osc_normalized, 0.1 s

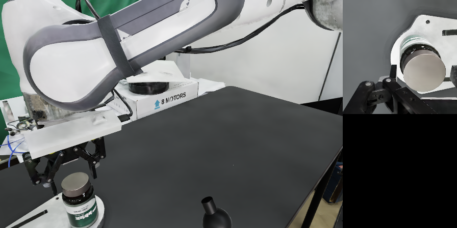R 588 514 130, 0 0 -100, 13 99 0, 71. Camera 198 621 463, 63 -64 -44, -72 -70 0

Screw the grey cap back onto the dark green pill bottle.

[-0.004, -0.003, 0.055, -0.004, 0.007, 0.000, -1.00]
